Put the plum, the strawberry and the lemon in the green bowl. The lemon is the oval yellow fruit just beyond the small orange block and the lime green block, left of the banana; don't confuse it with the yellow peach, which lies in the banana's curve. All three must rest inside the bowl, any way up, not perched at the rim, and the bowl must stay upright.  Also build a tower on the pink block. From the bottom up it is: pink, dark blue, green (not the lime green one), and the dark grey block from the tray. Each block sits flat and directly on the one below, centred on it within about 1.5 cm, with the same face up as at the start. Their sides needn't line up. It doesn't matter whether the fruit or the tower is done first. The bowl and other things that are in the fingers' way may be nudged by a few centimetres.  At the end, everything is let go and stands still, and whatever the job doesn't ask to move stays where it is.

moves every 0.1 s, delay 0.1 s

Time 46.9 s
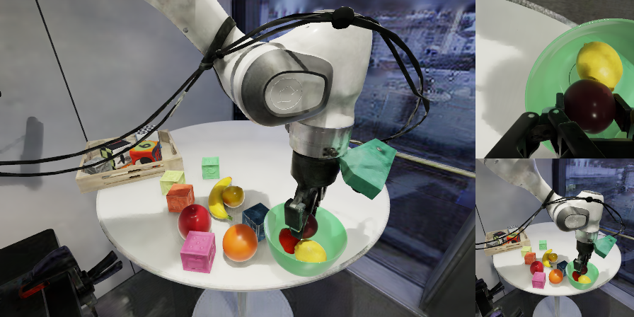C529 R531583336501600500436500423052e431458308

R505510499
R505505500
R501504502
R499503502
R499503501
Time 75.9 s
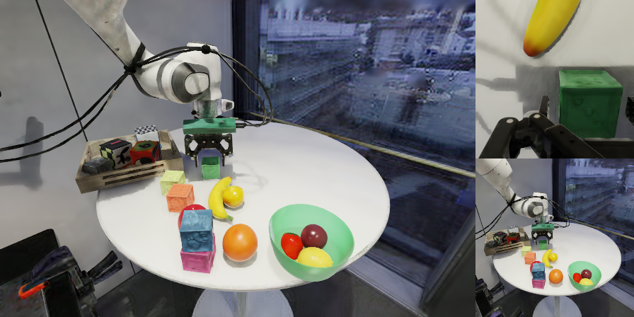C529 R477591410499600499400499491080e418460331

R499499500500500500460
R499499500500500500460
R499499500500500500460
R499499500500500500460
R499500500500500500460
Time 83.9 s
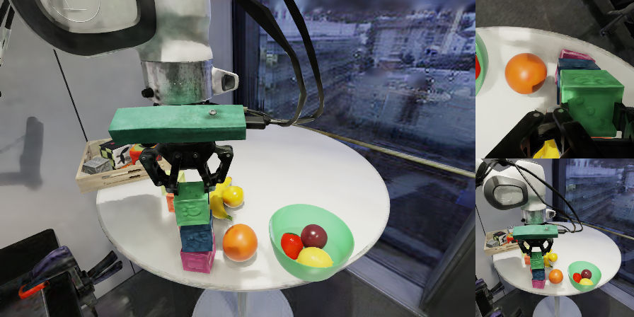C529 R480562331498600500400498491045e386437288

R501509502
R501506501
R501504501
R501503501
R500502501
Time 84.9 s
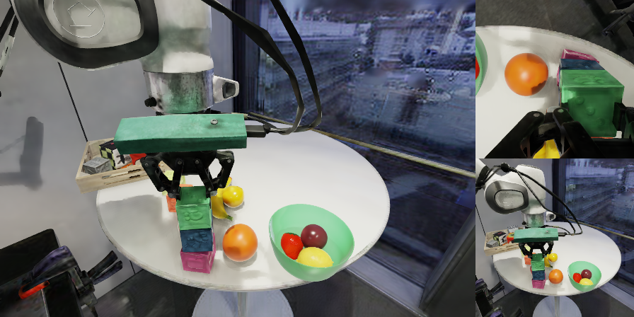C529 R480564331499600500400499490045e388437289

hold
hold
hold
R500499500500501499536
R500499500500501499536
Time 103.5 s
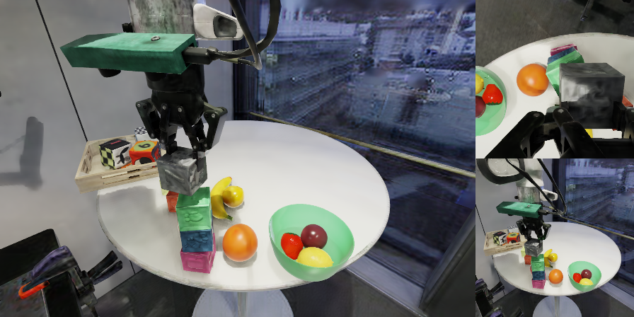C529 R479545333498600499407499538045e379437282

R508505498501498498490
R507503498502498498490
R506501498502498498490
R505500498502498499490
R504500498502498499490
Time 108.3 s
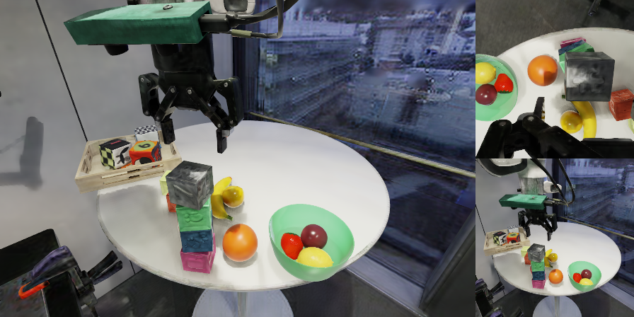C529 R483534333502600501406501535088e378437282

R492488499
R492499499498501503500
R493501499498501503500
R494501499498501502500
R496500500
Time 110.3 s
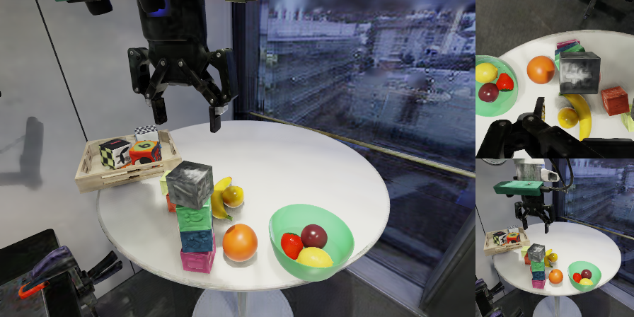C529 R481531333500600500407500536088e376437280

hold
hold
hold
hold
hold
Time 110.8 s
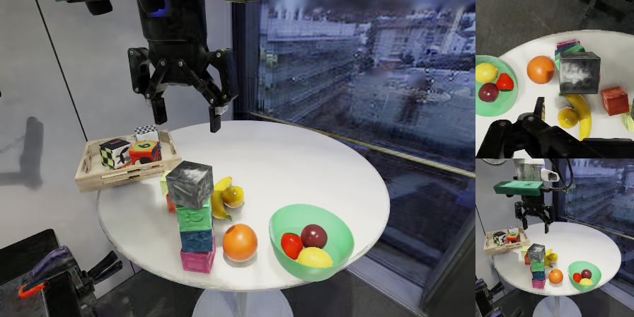C529 R481531333500600500407500536088e376437280

done
